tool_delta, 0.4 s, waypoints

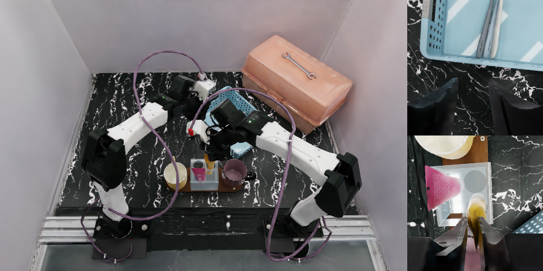R 22 762 370, -61 79 -1, 5 6 100, 13. L -14 789 566, 54 68 49, 69 -1 -73, 37. Camera 943, 0 86 51, 100 0 0

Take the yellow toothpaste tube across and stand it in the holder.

R495502510500496501487 L500500500500500500499
